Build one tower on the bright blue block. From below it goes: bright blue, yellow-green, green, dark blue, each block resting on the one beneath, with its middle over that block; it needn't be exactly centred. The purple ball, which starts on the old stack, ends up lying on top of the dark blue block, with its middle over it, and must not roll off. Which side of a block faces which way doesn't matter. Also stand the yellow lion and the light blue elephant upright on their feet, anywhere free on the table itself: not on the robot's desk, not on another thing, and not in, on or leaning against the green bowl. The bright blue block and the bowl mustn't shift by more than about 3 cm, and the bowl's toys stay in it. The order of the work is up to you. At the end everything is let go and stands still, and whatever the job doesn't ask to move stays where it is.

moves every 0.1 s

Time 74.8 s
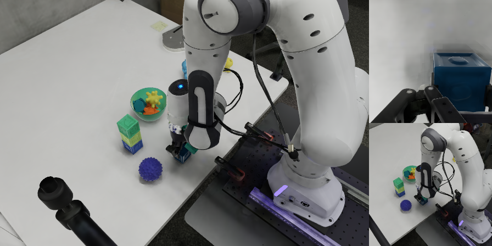C553 R495733395500600500438500421048e527565380

R500492500
R500484501
R498468501
R498455500
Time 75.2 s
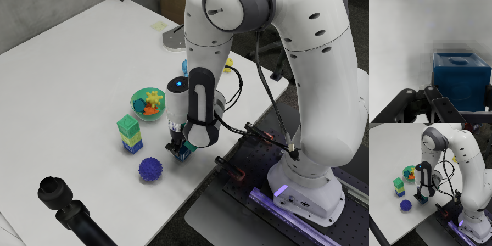C553 R495730395501600500438501421048e528563379

R491437500
R486425501
R474418505500502502490
R466417509
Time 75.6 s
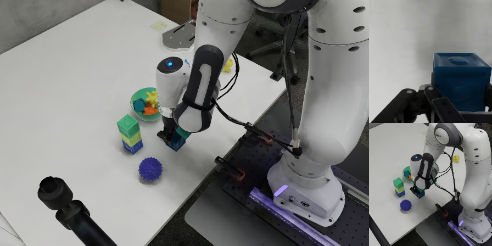C553 R489710396501600500437501423048e543550373

R455424511
R445432512499500501490
R435445514
R428456515498500501490
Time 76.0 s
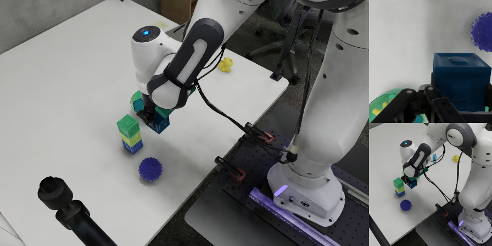C553 R476690399501600502435502424048e553543365

R427472515
R427486514497501500490
R435508510496502500490
R443525508496502500490
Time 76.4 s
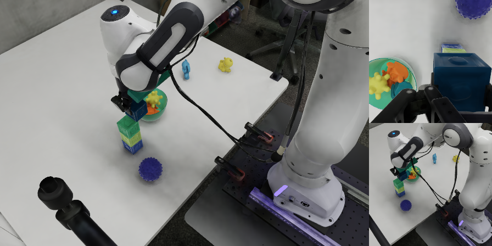C553 R457679403500600503435502424048e548546367

R460537506497501500490
R474542505
R482537505
R485530505
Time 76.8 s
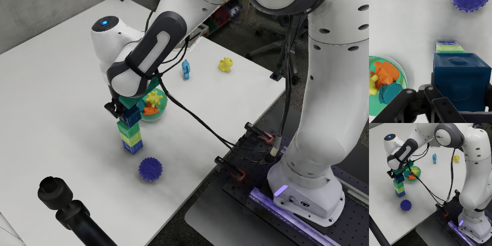C553 R452688404502600500435501424048e540551372

R486520505
R486513504
R487509504
R487508504
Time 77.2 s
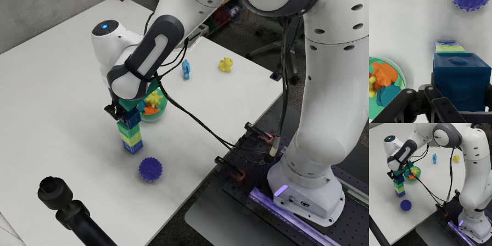C553 R452690404502600500435501424048e538552373

R488508504
R489509504
R490508503
R493507502
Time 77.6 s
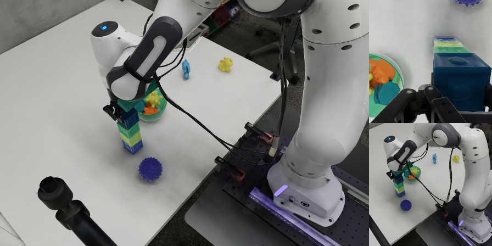C553 R450692405500600500435500424048e537553374

R496504501
R498501501
hold
R501498500
